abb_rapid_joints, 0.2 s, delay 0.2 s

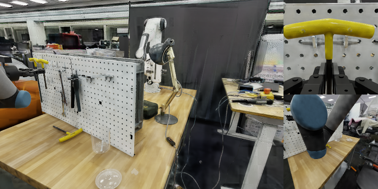R joints -144 -44 100 -233 -129 3, 602 404 323, 100 -6 -5, -6 -100 -1, 7. Camera 151 -465 470, 83 46 -30, 49 -87 3
MoveAbsJ [-144.4,-43.6,99.5,-232.6,-129.3,2.6], vmax, fine, tool0;
g_MoveTo 7.1;

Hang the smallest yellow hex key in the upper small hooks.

MoveAbsJ [-144.9,-43.1,98.0,-231.9,-129.2,2.4], vmax, fine, tool0;
g_MoveTo 0.0;
